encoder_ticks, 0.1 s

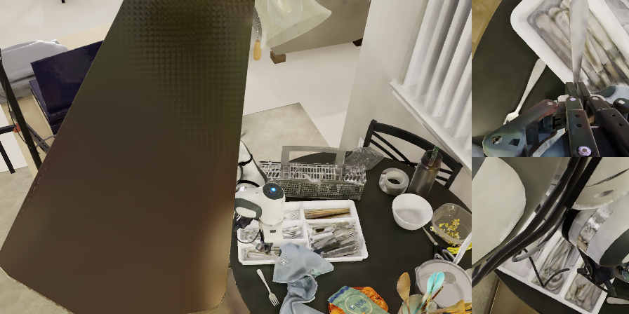R joints 20 62 7 -99 -19 161 25, 529 289 109, 0 -1 -100, -31 95 -1, 6. Camera 1317 -355 1668, -58 37 -72, 54 84 0
2280,2758,2129,921,1828,3876,2329,6

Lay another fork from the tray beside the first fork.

2227,2781,2113,978,1904,3849,2399,0
